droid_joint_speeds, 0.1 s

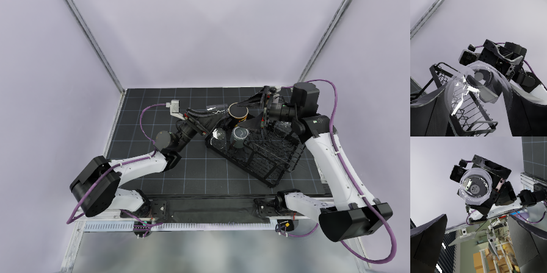R joints 9 66 69 -27 -56 81, 249 -100 380, 36 91 -23, -27 -13 -95, 79. L joints -45 81 38 73 5 -55, 263 -21 366, 55 -68 49, -72 -8 69, 61. Camera -111 15 856, 50 1 -87, -1 -100 -2

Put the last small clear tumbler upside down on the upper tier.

[0.00, -0.01, 0.00, -0.01, 0.00, -0.01, 0.11, 0.01, 0.00, 0.00, -0.01, 0.01, 0.00, 0.78]
